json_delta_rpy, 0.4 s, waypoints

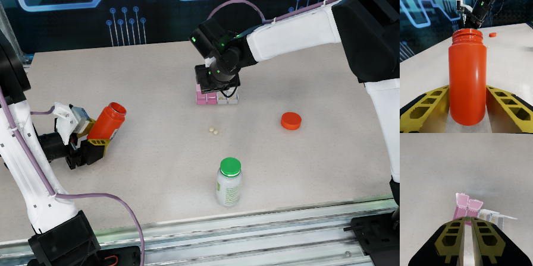R 438 8 66, 63 10 -77, 13 -99 -2, 9. L 305 285 52, 47 -84 -26, -88 -44 -17, 52. Camera -294 136 620, 71 -9 -70, -14 -99 -1

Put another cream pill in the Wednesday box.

{"right": {"position": {"x": 3.3, "y": -6.5, "z": -21.9}, "rotation": {"roll": -1.5, "pitch": 2.2, "yaw": -1.7}, "grip": 0.03}, "left": {"position": {"x": 0.1, "y": 0.0, "z": 0.1}, "grip": 0.38}}
